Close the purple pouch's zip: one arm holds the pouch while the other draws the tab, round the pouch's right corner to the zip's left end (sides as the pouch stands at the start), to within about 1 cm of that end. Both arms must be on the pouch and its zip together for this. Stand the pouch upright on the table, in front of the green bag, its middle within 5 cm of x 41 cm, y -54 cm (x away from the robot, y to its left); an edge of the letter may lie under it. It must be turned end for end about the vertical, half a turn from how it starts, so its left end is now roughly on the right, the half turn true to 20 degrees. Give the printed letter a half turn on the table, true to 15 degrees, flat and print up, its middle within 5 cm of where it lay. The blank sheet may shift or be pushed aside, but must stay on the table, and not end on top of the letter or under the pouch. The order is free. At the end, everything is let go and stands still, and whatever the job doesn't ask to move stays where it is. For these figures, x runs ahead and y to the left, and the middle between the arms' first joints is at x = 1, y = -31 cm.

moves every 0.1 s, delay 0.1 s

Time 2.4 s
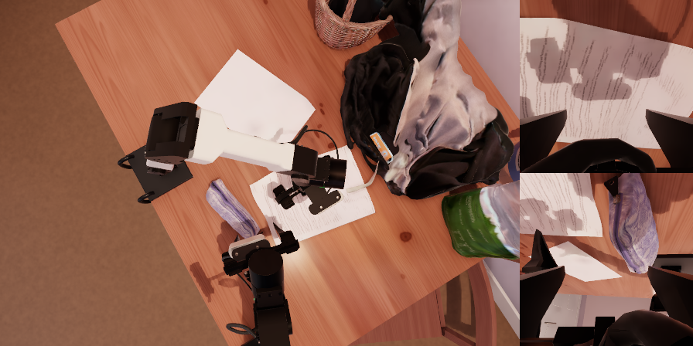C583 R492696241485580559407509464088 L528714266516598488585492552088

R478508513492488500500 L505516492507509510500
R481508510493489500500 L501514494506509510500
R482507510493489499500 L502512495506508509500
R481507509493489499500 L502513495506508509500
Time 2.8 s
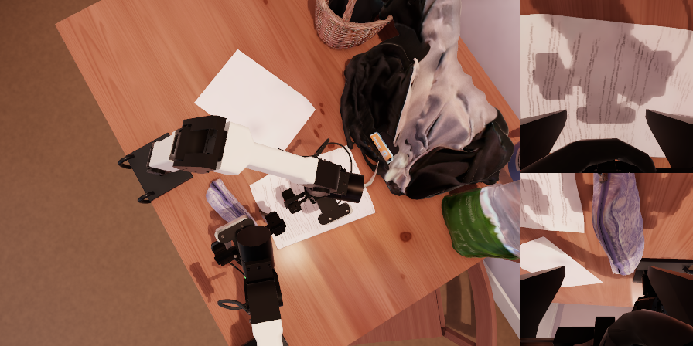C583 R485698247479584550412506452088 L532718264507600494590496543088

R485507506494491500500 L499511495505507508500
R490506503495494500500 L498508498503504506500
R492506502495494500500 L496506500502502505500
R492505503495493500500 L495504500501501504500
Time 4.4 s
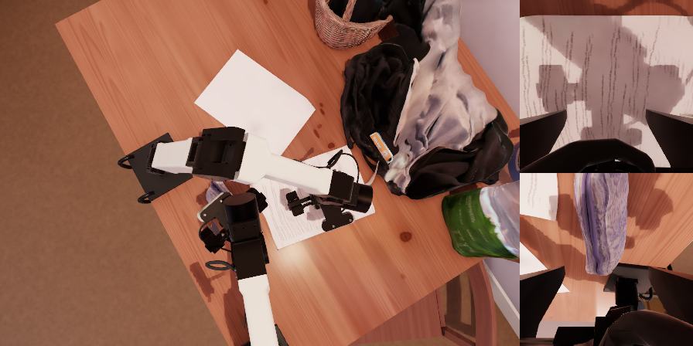C583 R475701252470590533425499434088 L533722262498600500593502536088

hold
hold
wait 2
R500509500 L500506500
R500518500 L500512500
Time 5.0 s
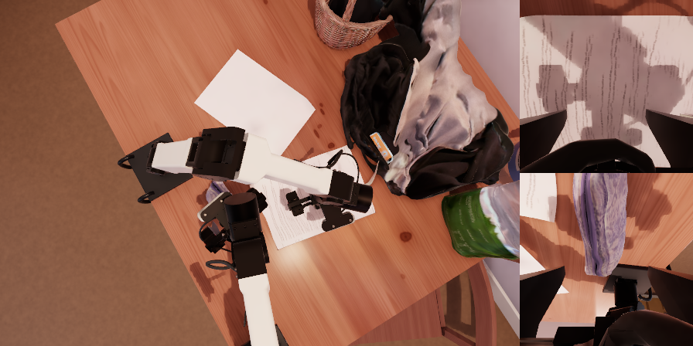C583 R475702252470590532425499433088 L533722262498600500593502536088

R500522501 L500516500
R500520503 L501516500
R499511504 L502510500
R499509503 L502507500
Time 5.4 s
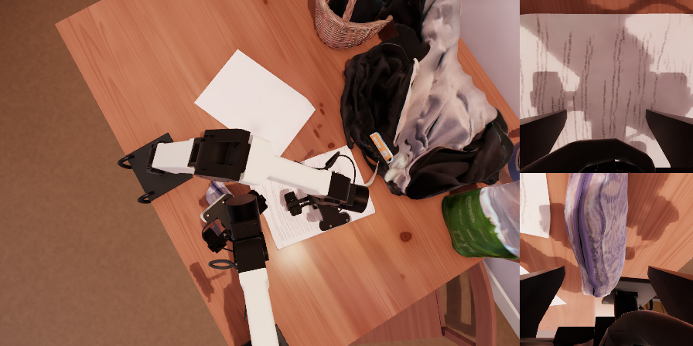C583 R476710251470590531425498433088 L532727262498600500593502536088

R499510503 L502506500
R500512502 L502507500
R500508502 L501507500
R499505502 L500507500
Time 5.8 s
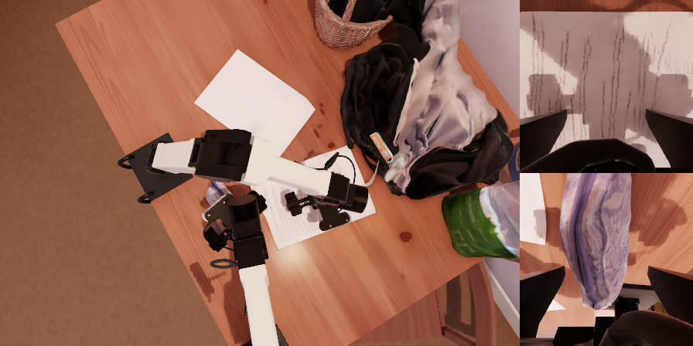C583 R476714252470590531425498433088 L533728262499600500593501536088

R499506502 L500508500
R500507502 L500509500
R500507501 L500510500
R499506502 L500510500
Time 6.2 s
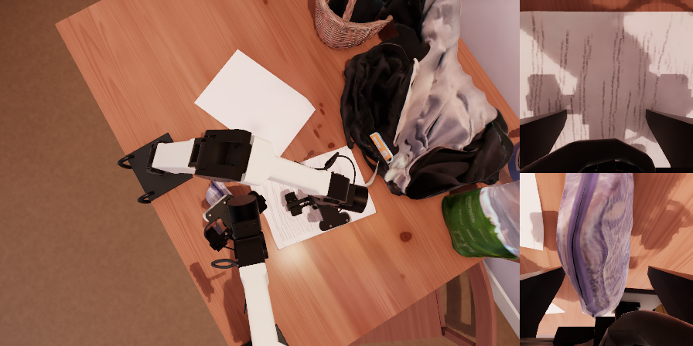C583 R476717252470590532425498433088 L533728262499600499593501536088

R499503502 L500510500
L500510500
L500510500
L500510500
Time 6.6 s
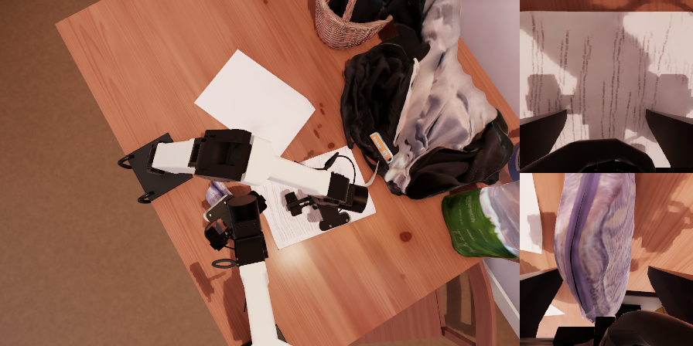C583 R476718252470590532425498433088 L533728262499600499593501536088

L500510500
L500510500
L500510500
L500510500
L500510500
L500510500
L500510500
L500510500
L499510500
R500499500500500500462 L499507500
R500498500500500499462 L500505500
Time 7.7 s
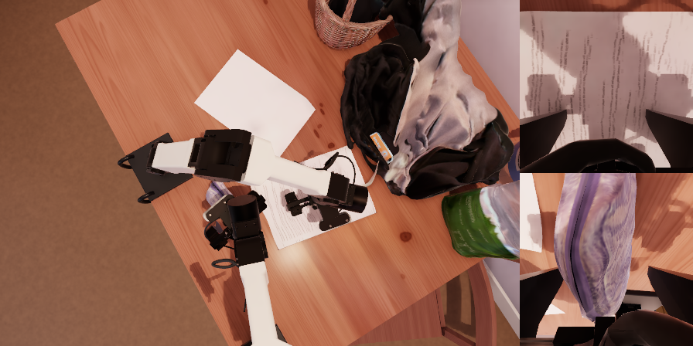C583 R475718252470590532425499433082 L533728262499600499593501536088

R500498500500500499475 L500506500
R501498500500500500493 L499506500
R502499500 L499506500
L499506500
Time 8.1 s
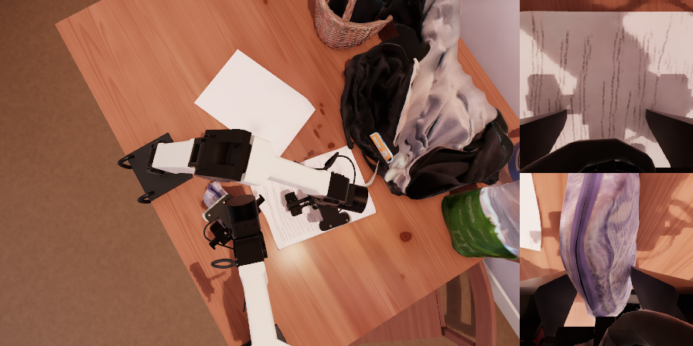C583 R475718252469590532426499433050 L533728262499600499593501536088

L499506500
L499506500
L499506501
L500506500
L499506500
L499506501
L499506500
L499506500
L499506500
R500500500500500499495 L499506501
R500500500500500499495 L499506501
R500500500500500500494 L499506500
R500500500500500500494 L499506500
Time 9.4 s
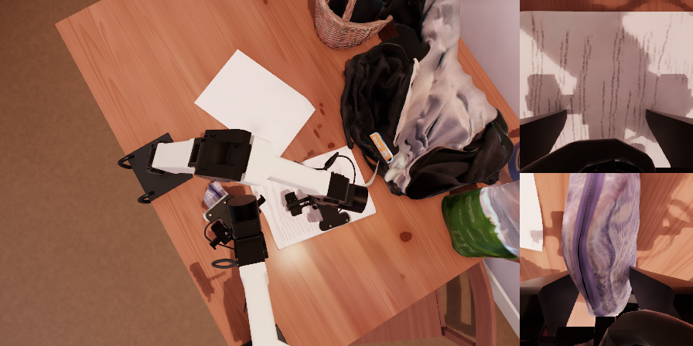C583 R475717252470590532425499433046 L533728262499600499593501536088

R500500500500500500494 L499506501
R500500501501500500494 L499506500
R500500501501500500494 L499506500
R500500501501500500495 L499506500
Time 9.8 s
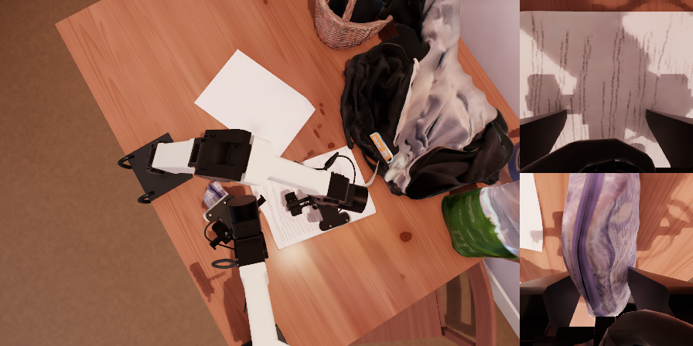C583 R476717252470590532425499433042 L533728262499600499593501536088

R500500501500500500495 L499506501
R500500501500500500507 L499506500
L499506500
L499506501
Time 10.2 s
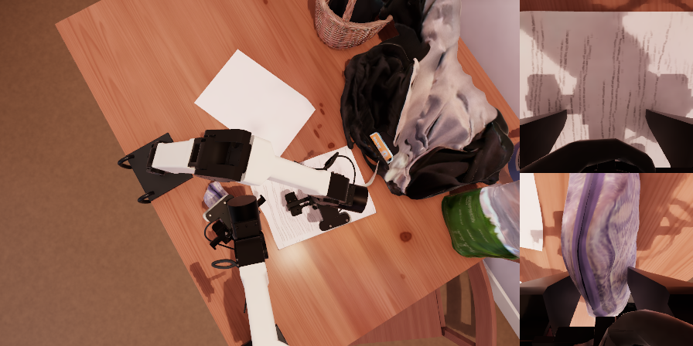C583 R475717252470590532426499433042 L533728262499600499593501536088

L499506501
L499506500
L499506500
L499506501
L499506501
R500494500 L499506500
R500488500 L499506500
R500481499 L499506500
R500477498 L499506500
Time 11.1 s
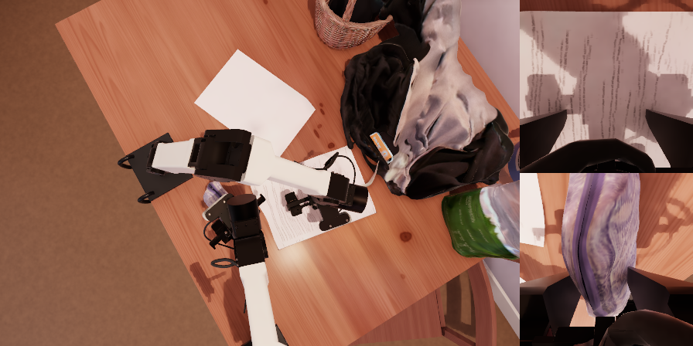C583 R475714252470590532426499433042 L533728262499600499593501536088

R500485498 L499506500
R500494498 L499506501
R500500498 L499506500
L499506500
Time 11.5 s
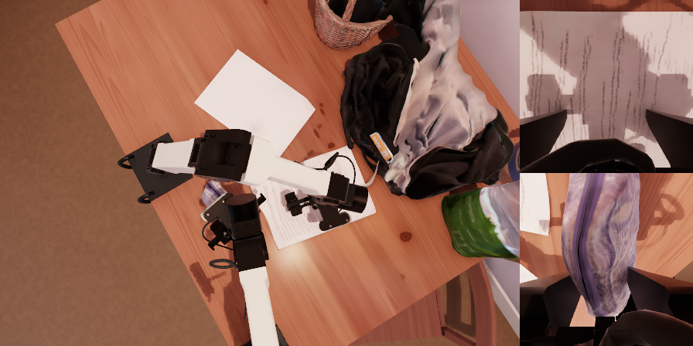C583 R475710252470590532426499433042 L533728262499600499593501536088

L499506501
L499506501
L499506501
L499506500
L499506500
L499506501
L499506501
L499506500
L499506501
R507499489500509500500 L497506495
R514499478500517500500 L494506490
R519499471500520500500 L493506487
R520499471501519500500 L491506484
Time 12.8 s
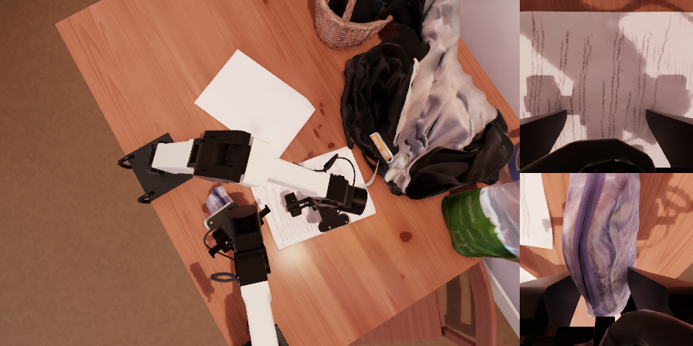C583 R479710246474590535418499442042 L533728262500600501594499535088

R519499474501516500500 L491506485
R519499475501516500500 L492505489498492502500
R520499473501517500500 L493506493498484502500
R518499476501516500500 L494506495498482503500
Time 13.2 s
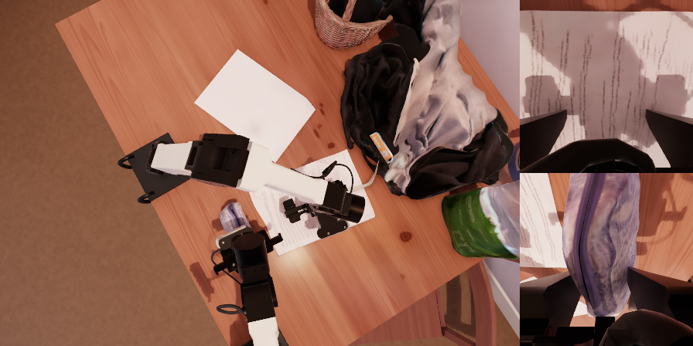C583 R485710234482590540408500460042 L532728258501600501592498540088

R519499475500517501500 L495506496499476503500
R521500471500518500500 L495506497499470502500
R518500475500516500500 L495506498499473502500
R519500476500517500500 L495506499499469502500
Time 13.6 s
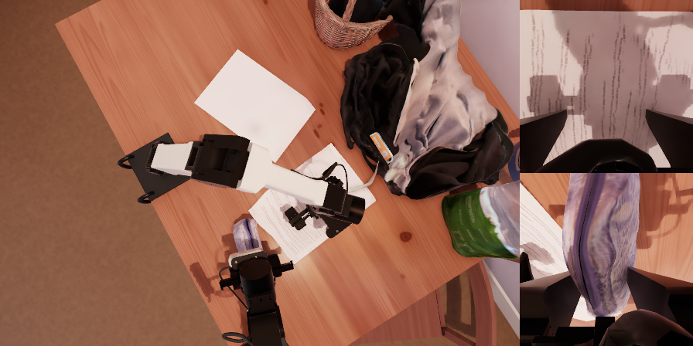C583 R492709224489589544402499478042 L532728257501600500577499564088

R521500473500519500500 L495506500499463502500
R519500478499515500500 L495506501500469502500
R521501478499516500500 L495506501500467503500
R525500476500519499500 L495506502500461503500
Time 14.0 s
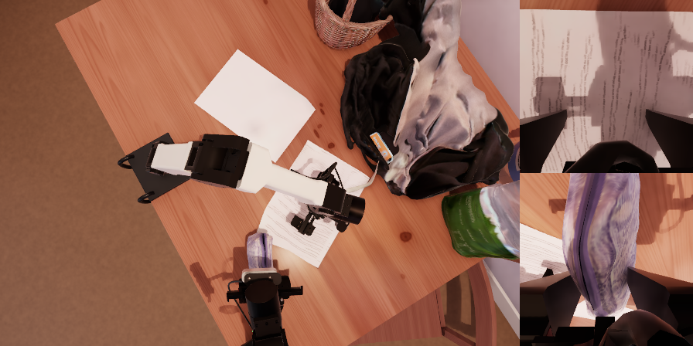C583 R498709215497589545400498497042 L532728256502600499547500588088

R520500481500515499500 L494506502501469503500
R523501484500516499500 L494506502501467503500
R529501482500519500500 L494506503501460503500
R535500481500523499500 L494506503501453503500
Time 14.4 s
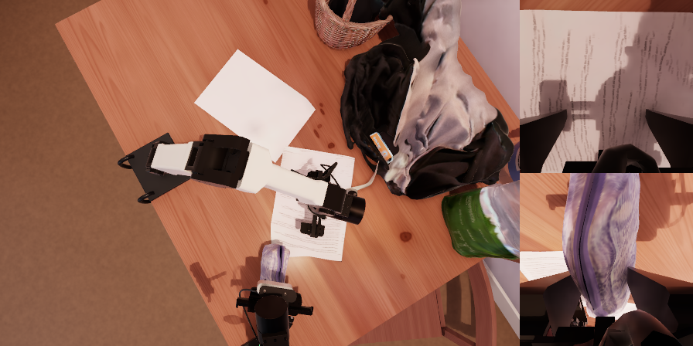C583 R506709207506589545402498517042 L532728256502600499508501600088

R536501483499523499500 L495506503501451503500
R536501489500523499500 L495506503501451503500
R537501493500523499500 L495506504501451502500
R536500497500522499500 L494506503501451502500
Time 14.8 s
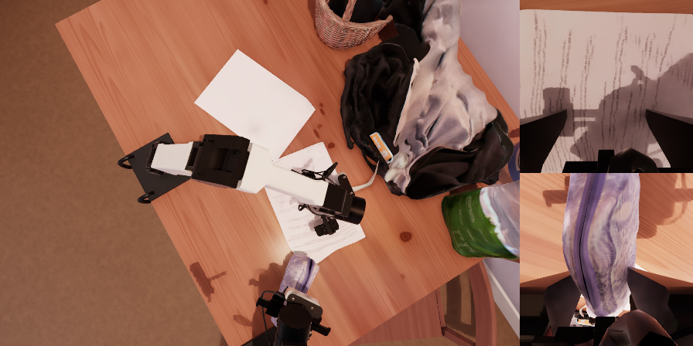C583 R519709202518590540411498545042 L532728256502600499452501588088

R535499501501522499500 L495505503500450502500
R534498505501522498500 L496505503500450502500
R533498507501523498500 L496506502500450502500
R532499508501523498500 L496506502500450502500
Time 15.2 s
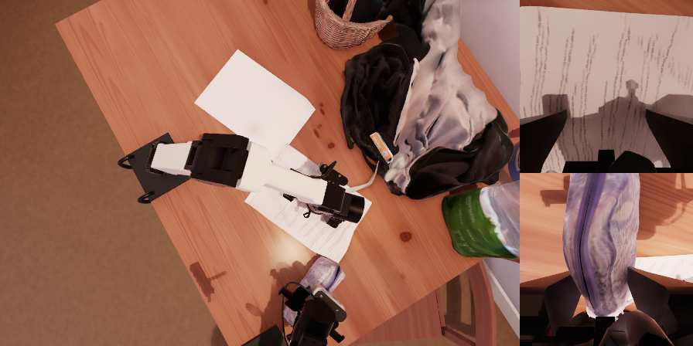C583 R532710202528590532426499567042 L532728256502600500411502546088

R531499508502523498500 L496506502501450502500
R530499509502524498500 L496505502501455502500
R530498510501524498500 L496506502501459502500
R529499509501524498500 L495506503501466502500
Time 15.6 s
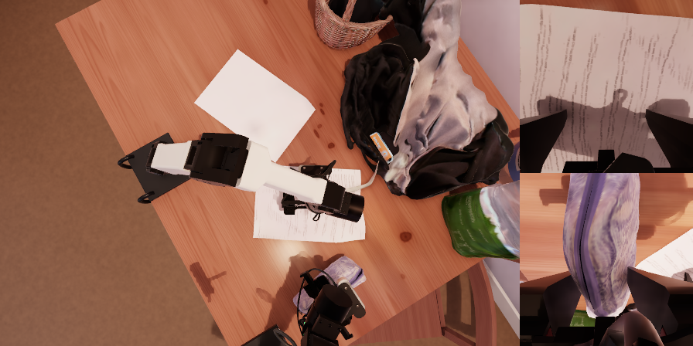C583 R542710205536590523448499585042 L532728256502600499400502491088

R528499508501524498500 L495505503501472502500
R527499507500524498500 L496505503502483502500
R526499507500524498500 L496506503502492502500
R525500505500524498500 L495506503502497502500
